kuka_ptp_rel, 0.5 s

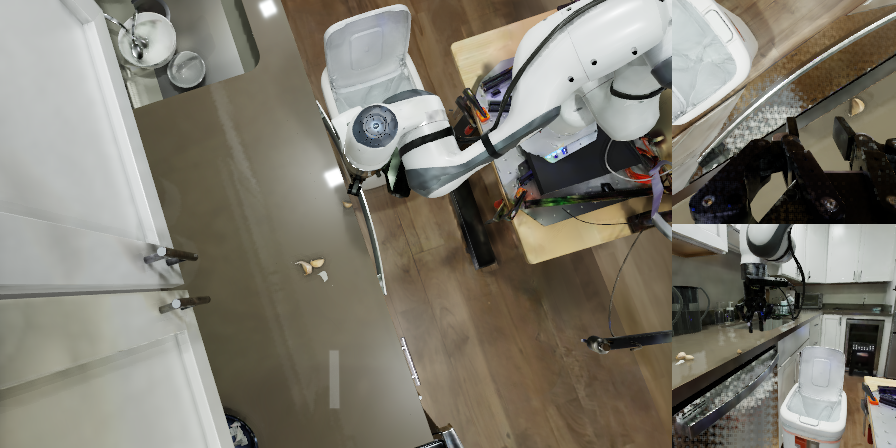R joints 10 1 -9 -125 -1 127 36, 542 3 83, 1 -2 -100, 56 83 -1, 38. Camera 668 222 1149, -4 -11 -99, -95 30 0

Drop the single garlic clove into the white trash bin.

PTP_REL {A1 1.02, A2 3.06, A3 0.93, A4 3.71, A5 0.70, A6 -0.54, A7 3.35}
